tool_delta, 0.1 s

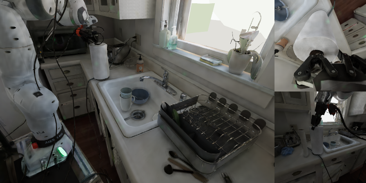R -353 271 1105, 5 92 39, -99 0 14, 46. Camera 559, 0 54 84, 100 -1 0

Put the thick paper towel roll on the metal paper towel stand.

R500500500500500500467
